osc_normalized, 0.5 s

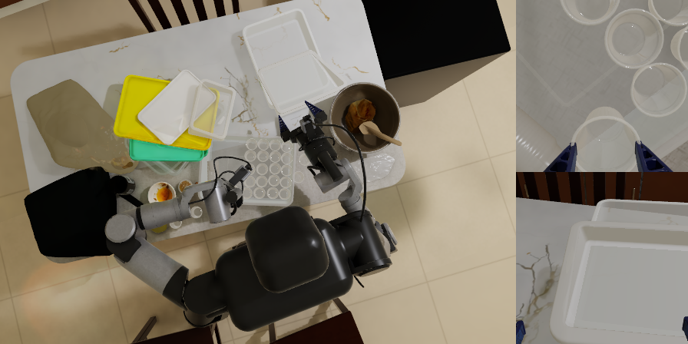R 436 -235 162, 95 12 -29, 13 -99 2, 103. L 255 69 90, 10 -18 -98, -89 -45 -1, 40. Camera 185 -8 1410, 8 -3 -100, -36 -93 0

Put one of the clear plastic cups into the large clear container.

[0.000, 0.000, 0.000, 0.000, 0.000, 0.000, -1.00, -0.002, 0.001, -0.167, 0.000, 0.000, 0.000, 0.27]
